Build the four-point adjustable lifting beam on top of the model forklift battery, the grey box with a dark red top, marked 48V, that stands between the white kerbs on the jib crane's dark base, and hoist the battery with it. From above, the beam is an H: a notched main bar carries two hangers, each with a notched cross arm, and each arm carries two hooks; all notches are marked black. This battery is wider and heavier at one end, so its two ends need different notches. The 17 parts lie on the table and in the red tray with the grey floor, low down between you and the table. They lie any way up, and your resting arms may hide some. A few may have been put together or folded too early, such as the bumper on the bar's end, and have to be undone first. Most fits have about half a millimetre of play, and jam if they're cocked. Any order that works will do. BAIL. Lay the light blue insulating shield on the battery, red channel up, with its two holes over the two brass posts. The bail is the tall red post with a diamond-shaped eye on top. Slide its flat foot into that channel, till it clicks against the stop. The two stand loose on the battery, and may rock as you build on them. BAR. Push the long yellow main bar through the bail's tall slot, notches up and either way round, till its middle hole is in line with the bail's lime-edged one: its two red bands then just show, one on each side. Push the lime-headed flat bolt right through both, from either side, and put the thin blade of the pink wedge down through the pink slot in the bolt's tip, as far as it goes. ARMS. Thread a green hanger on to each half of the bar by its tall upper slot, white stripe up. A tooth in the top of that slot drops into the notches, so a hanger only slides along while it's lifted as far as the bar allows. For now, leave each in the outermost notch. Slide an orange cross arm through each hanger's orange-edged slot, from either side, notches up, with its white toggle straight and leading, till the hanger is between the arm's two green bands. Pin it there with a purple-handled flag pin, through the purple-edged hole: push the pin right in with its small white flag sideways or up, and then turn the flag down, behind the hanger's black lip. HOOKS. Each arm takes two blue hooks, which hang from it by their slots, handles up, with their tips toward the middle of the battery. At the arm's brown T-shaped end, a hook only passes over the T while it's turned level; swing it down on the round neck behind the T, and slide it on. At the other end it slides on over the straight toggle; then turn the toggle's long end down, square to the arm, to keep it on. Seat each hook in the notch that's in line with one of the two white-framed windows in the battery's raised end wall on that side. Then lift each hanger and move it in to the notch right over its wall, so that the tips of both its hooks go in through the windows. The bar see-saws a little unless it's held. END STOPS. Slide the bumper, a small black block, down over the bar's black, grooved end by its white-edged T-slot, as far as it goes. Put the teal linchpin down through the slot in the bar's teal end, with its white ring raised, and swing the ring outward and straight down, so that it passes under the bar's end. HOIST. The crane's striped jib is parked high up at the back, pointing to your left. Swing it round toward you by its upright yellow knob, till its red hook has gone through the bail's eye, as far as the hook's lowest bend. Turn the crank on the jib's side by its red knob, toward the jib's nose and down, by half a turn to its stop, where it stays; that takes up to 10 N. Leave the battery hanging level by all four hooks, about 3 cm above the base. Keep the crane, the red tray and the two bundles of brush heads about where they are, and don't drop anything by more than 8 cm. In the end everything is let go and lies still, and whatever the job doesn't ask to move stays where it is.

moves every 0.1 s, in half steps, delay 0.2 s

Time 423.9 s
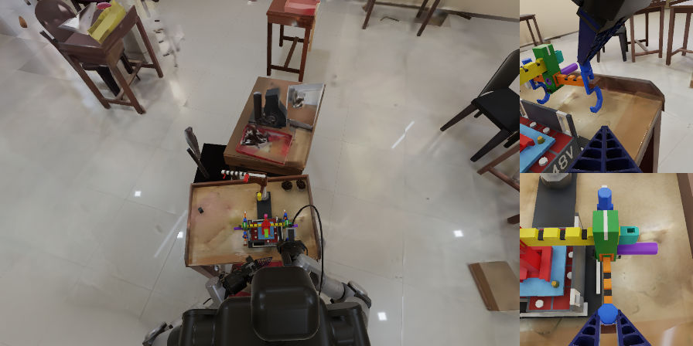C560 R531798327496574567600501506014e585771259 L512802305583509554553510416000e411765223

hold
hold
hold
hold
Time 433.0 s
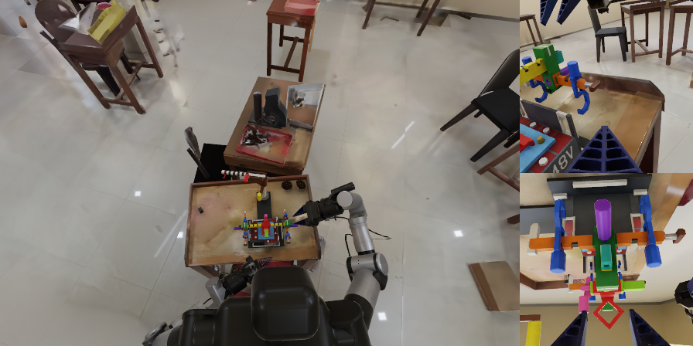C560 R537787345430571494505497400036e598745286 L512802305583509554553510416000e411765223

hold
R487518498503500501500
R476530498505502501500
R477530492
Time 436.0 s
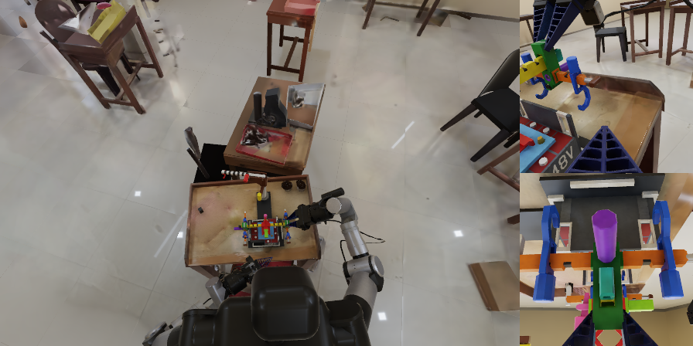C560 R529795344432573497504500400022e595749284 L512802305583509554553510416000e411765223

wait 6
R493498500
R488498500
R487498501
R487500501
R487500501
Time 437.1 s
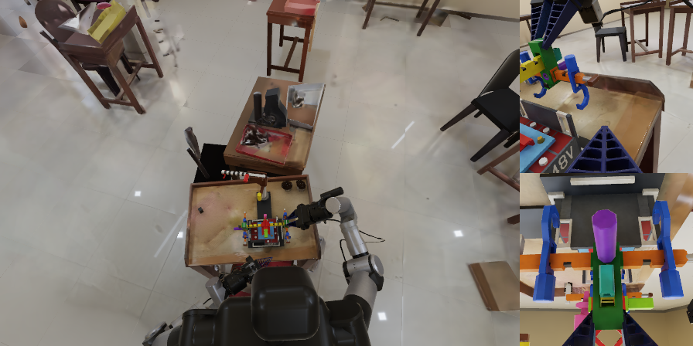C560 R528794344432574497504500400022e595749285 L512802305583509554553510416000e411765223

R486500499
R486500499
R486500499
R488500500
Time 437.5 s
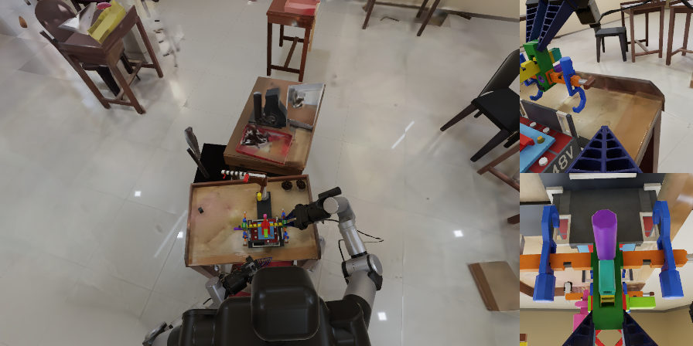C560 R526794344432574497504500400022e594750285 L512802305583509554553510416000e411765223

R487500501
R487500501
R486500499
R486500499
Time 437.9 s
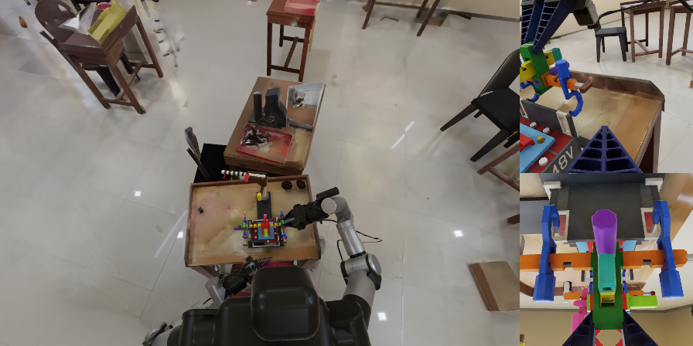C560 R524795344432574497504500400022e593750285 L512802305583509554553510416000e411765223

R486500499
R487500501
R487500501
R486500499
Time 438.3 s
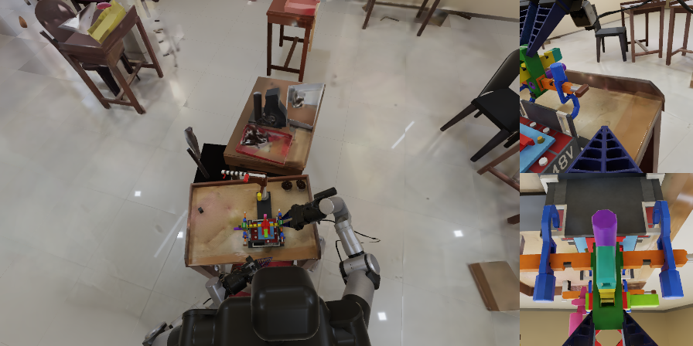C560 R521795344432574497504500400022e592750285 L512802305583509554553510416000e411765223

R486500499
R491500501
R496500500
hold
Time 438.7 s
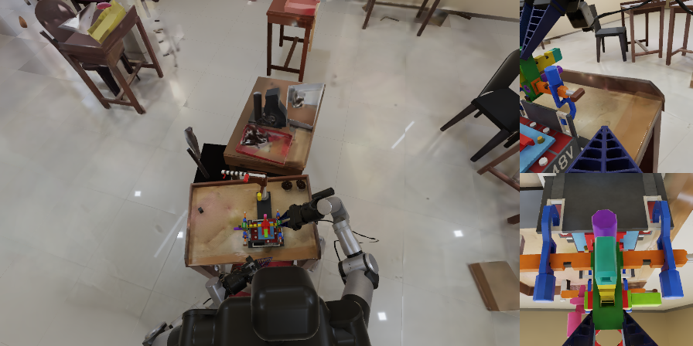C560 R519795344432574497504500400022e592751286 L512802305583509554553510416000e411765223

hold
R498504501500500504490
R498508501501500509490
R501508502500502507490
R503510501
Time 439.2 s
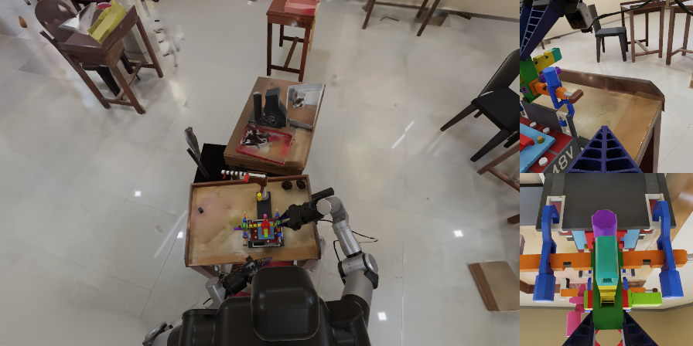C560 R519795344431572497505501400022e591751286 L512802305583509554553510416000e411765223

R500510500
R500508500
R500504500
hold
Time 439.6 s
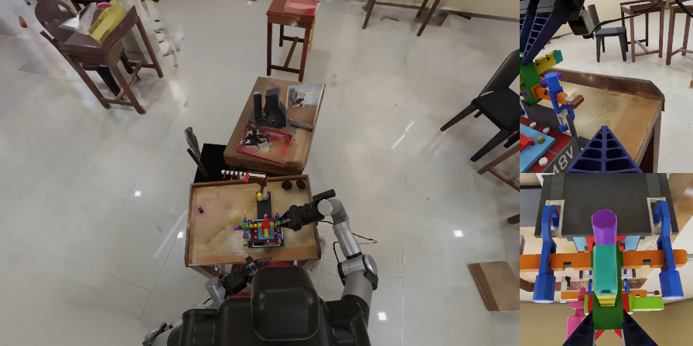C560 R519797344430571497504501400022e591752285 L512802305583509554553510416000e411765223

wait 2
R500502500500500500514
R500502500500500500512
R500502500500500500510
hold
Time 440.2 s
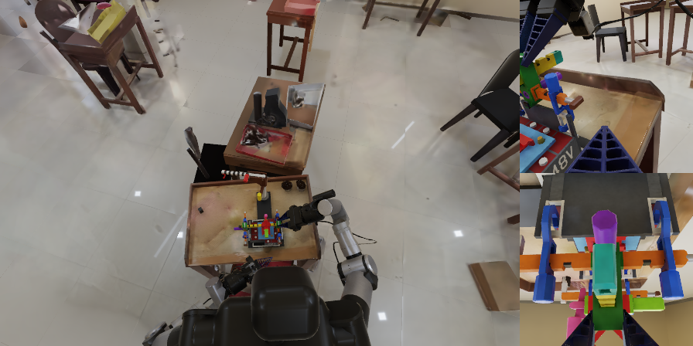C560 R519797344429571498504501400027e591752285 L512802305583509554553510416000e411765223

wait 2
R510490501
R519480501
R533466502
R539458500
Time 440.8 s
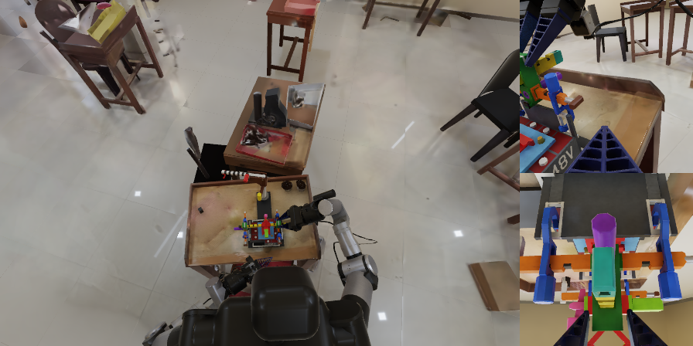C560 R520796344429571497504500400032e592752285 L512802305583509554553510416000e411765223

R525472504
R506490503
hold
hold
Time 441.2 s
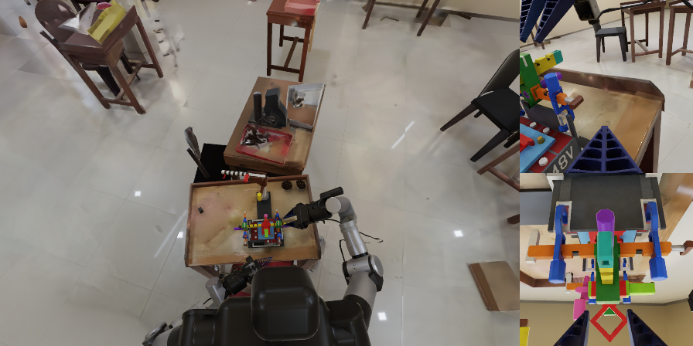C560 R526791344429571498504501400032e595749284 L512802305583509554553510416000e411765223

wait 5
L486490508515506503536
L472478516530514508536
L472478523535516512527
L482476522535516512508
